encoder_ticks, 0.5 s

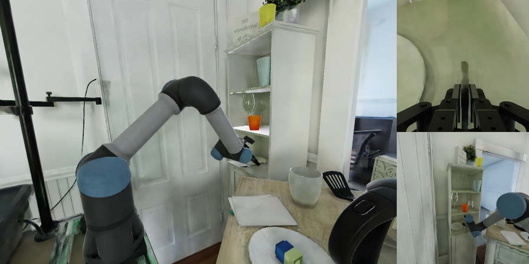R joints -172 -37 89 -180 -113 27, 788 151 52, 62 -31 -72, -45 -89 0, 8. Camera 7 -458 434, 51 84 -18, 85 -53 -4
94,1626,3056,1,757,2353,8

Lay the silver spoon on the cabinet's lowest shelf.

74,1655,3007,3,766,2327,0
